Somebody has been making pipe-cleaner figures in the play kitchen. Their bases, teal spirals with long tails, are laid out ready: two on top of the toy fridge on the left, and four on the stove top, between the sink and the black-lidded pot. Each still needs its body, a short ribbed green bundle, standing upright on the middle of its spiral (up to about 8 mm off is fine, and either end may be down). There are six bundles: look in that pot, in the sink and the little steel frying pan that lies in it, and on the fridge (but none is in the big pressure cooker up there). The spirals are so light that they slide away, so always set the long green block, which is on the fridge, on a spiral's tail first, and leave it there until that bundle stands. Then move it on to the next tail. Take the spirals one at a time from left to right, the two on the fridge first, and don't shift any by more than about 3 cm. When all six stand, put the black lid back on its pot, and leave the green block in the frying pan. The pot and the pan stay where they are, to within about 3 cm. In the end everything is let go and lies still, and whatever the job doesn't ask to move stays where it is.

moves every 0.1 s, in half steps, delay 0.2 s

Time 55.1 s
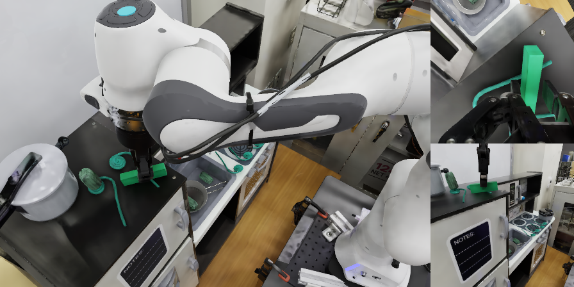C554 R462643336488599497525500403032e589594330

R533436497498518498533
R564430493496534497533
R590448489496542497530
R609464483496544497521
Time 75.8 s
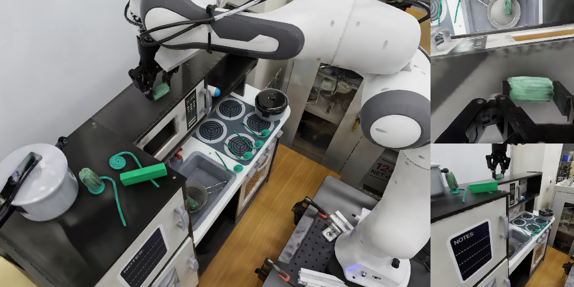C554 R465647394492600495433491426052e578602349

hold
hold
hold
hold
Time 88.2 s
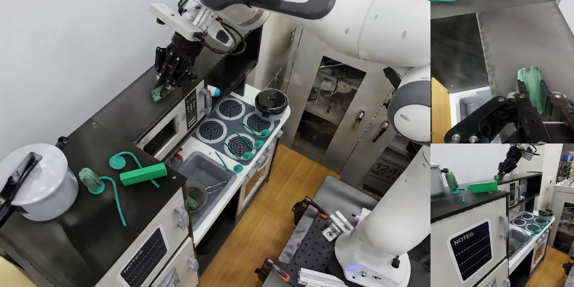C554 R465646394448571452433500574019e592596347

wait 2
R502484500
R502466500
R492440483512490504490
R481420465523480507490
R471416447533470511490
R467422437539464512490
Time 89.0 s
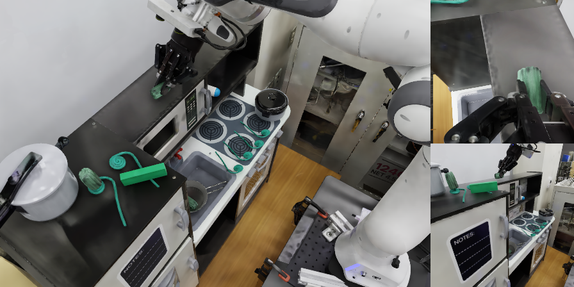C554 R465641393449573453430497571019e591596346

R469434437540462514490
R470444443540462514490
R473454452540460514490
R474458456540460516490
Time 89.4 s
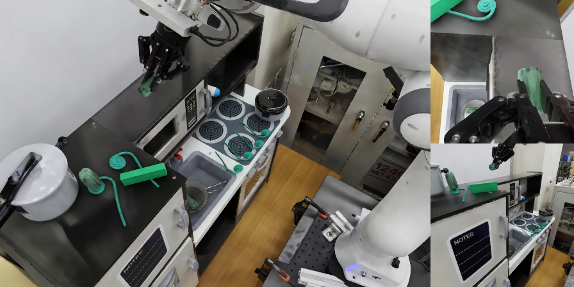C554 R461631383454579460419481555019e591595343

R476462458540460516490
R476464458540460516490
R474466458540460516490
R472470458542460518490
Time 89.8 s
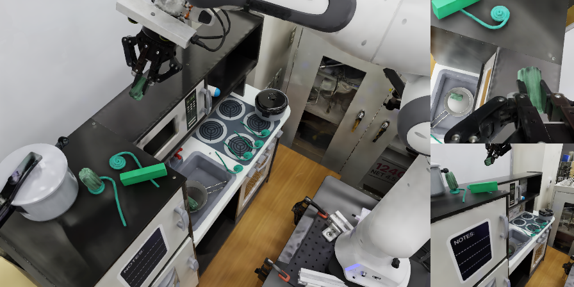C554 R458626376457584467411468533019e590595341

R471474460542460518490
R473478460542460518490
R475482460542460518490
R475486460542460518490
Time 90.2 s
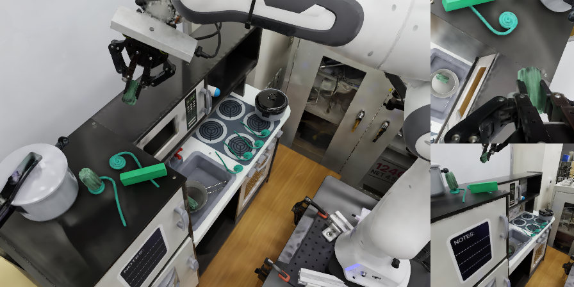C554 R455622369459588476409459508019e590595338

R478494458544460518490
R482500459544460516490
R486506458544460516490
R489510460544460516490
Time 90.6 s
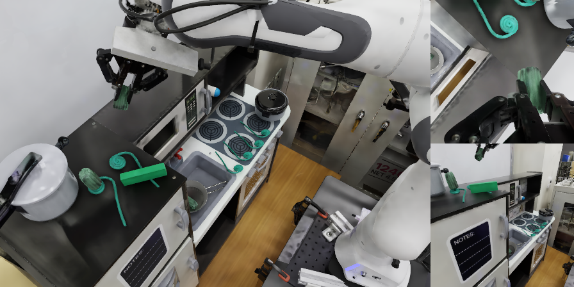C554 R451620363457589486413455481019e591594335

R493514463544460516490
R495516463544458516490
R497518463544458516490
R497520465544460514490
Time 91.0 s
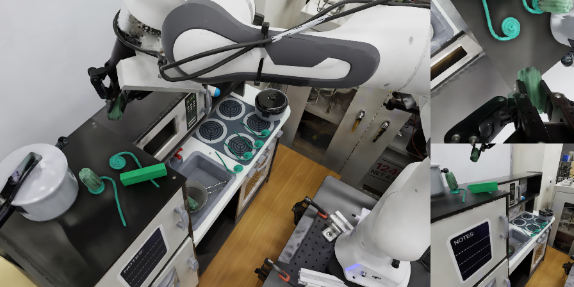C554 R449621358453588495422456456019e594593331

R499520465544460514490
R499520465544460514490
R499520465544458516490
R501522468546458517490
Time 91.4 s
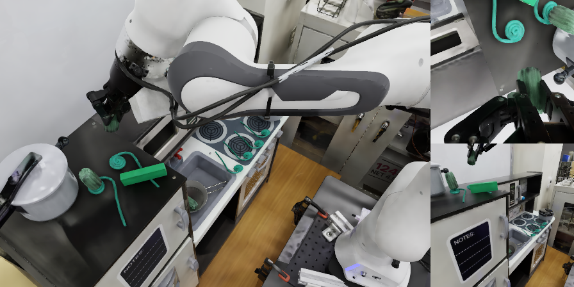C554 R447624352449586503435463434019e598592327

R500524470546460517490
R502524470546460515490
R505518478535470511490
R506518483531472510490
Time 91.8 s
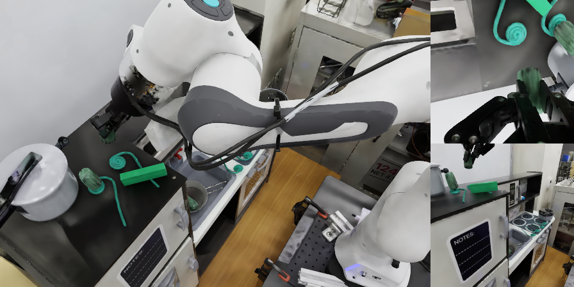C554 R446627348442581510452475416019e601592324

R506516487531474512490
R504516488531474512490
R505518491529474512490
R507518493529474510490
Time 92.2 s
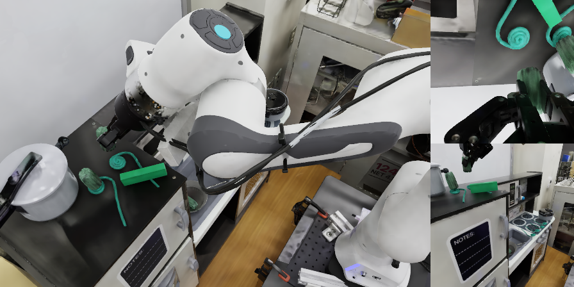C554 R445629346438577513463486408019e604592322

R509518495529476510490
R508516497527478510490
R510510499519484509490
R510504499513490508490
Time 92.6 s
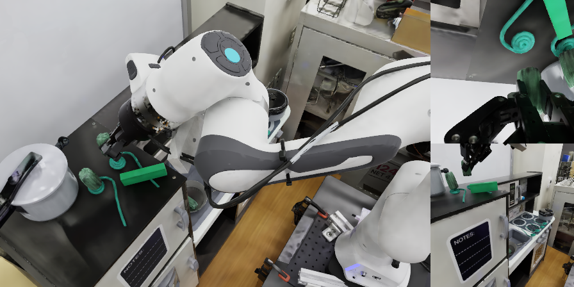C554 R445632345434574515474496404019e606592321

R510498501509492505490
R508494499507494505490
R506494499505494505490
R506496499505496505490
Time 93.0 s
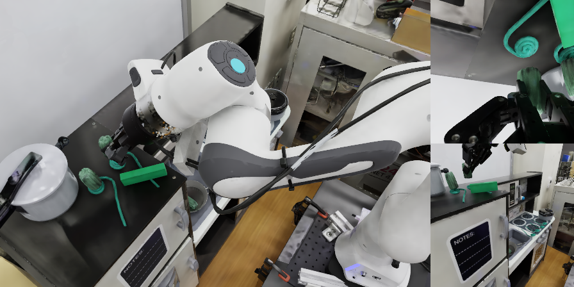C554 R446633345433573515477499403019e607592320

R507498497503496505490
R505500497
R503500496
hold
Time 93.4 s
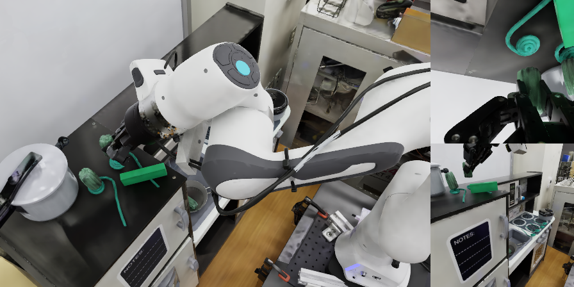C554 R446633345432571516478501402019e608592320

hold
hold
hold
hold
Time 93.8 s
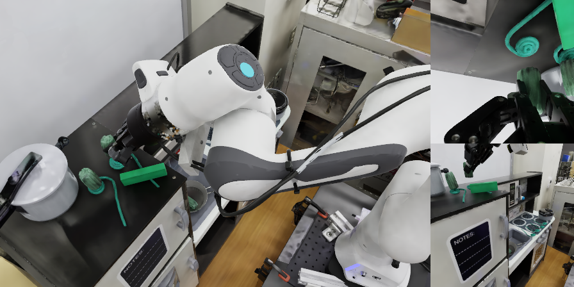C554 R447633345431571515479501402019e608592319

R498506500
R498512500
R500514500
R500518500
R500520500
